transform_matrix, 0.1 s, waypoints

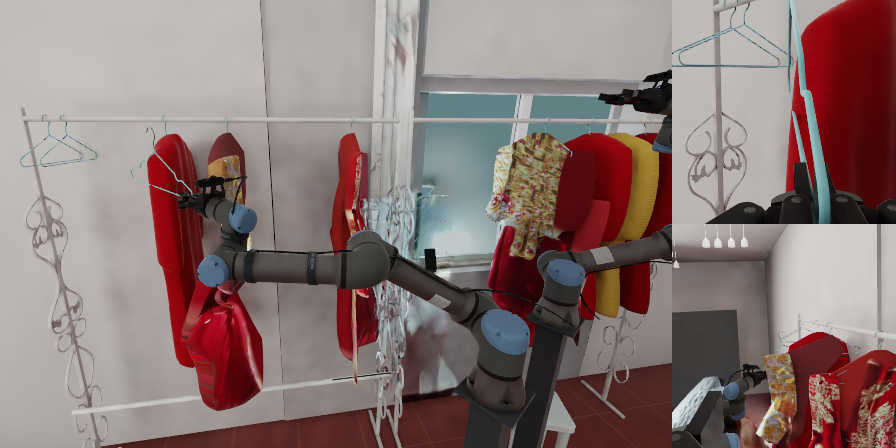R -5 -327 1899, 66 74 14, 75 -66 -3, 87. L 852 813 1577, 97 23 11, 23 -97 0, 5. Camera -255 1110 1781, 72 -63 -28, -66 -75 0
right matrix: -0.071 0.747 0.661 -0.005 -0.128 -0.664 0.736 -0.327 0.989 -0.032 0.143 1.899; gripper: 0.087
left matrix: -0.112 0.232 0.966 0.852 -0.023 -0.973 0.231 0.813 0.993 0.004 0.114 1.577; gripper: 0.005

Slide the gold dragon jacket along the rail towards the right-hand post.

right matrix: -0.079 0.751 0.656 -0.006 -0.132 -0.660 0.740 -0.327 0.988 -0.028 0.151 1.900
left matrix: -0.115 0.215 0.970 0.845 -0.024 -0.977 0.214 0.796 0.993 0.001 0.118 1.580; gripper: 0.000
